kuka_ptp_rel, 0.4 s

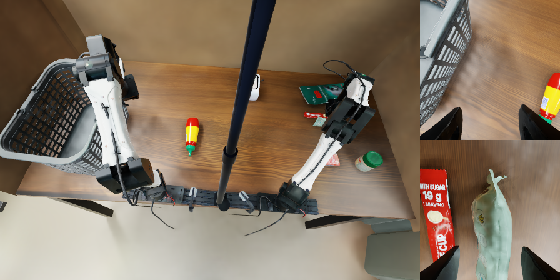R joints -30 139 125 -74 4 59, 408 -499 63, -2 -7 -100, -100 -2 2, 54. L joints 22 75 98 -86 -1 -2, 245 352 327, 42 18 -89, 40 -92 0, 46. Camera -188 46 881, 47 2 -88, 8 -100 2

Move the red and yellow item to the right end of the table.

R: PTP_REL {A1 4.03, A2 -12.23, A3 -16.04, A4 6.15, A5 0.11, A6 -0.39}
R: GRIP(53.7)
L: GRIP(46.3)
